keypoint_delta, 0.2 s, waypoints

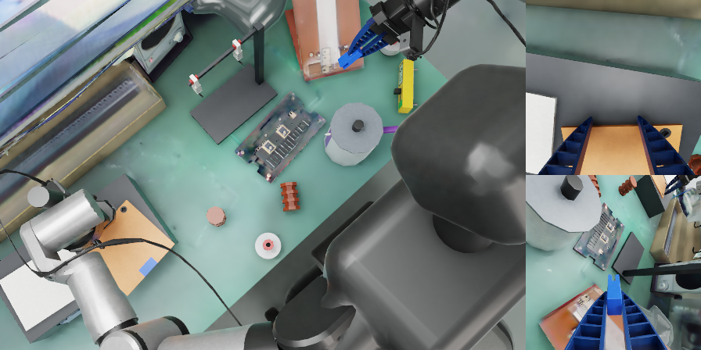R 204 1015 477, -67 65 -36, -73 -67 17, 16. L -364 1097 101, -10 99 9, 66 0 75, 56. Camera 1202, 0 98 19, 100 0 0

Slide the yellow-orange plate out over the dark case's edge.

R500500500488490503511511498 L505503489501500502499500493
